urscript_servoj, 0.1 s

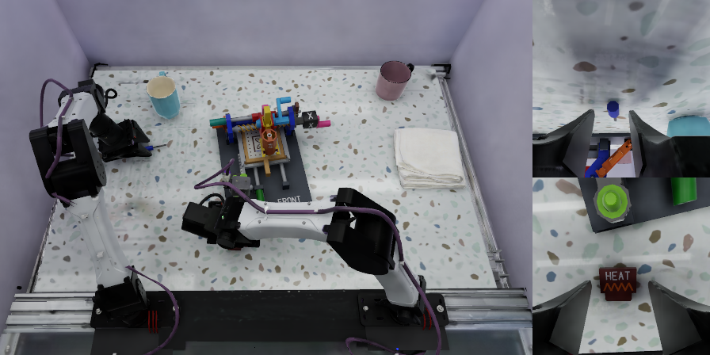R joints 73 119 88 -48 31 73, 179 82 30, 53 -1 -85, -6 -100 -2, 69. L joints 15 131 101 -61 15 -89, 438 346 19, 7 -26 -96, 97 25 0, 40. Camera -168 10 949, 48 0 -88, -1 -100 0
servoj([1.2691, 2.0843, 1.5357, -0.8441, 0.5431, 1.2811]) # right
rq_move(50) # right
servoj([0.2658, 2.2798, 1.7691, -1.0616, 0.2701, -1.5485]) # left
rq_move(137) # left

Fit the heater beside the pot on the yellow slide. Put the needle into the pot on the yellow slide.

servoj([1.2748, 2.1214, 1.5475, -0.8429, 0.5539, 1.2849]) # right
rq_move(49) # right
servoj([0.2653, 2.2821, 1.7604, -1.0374, 0.2595, -1.5580]) # left
rq_move(139) # left
